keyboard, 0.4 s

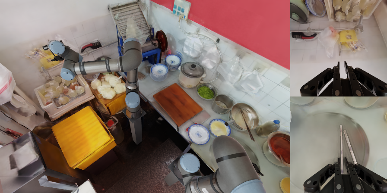R 671 1191 163, 30 93 23, 62 0 -78, 21. L -691 674 945, -58 43 69, -78 -5 -62, 20. Camera 1207, 0 82 57, 100 0 0

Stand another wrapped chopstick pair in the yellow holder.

R> r13 x20
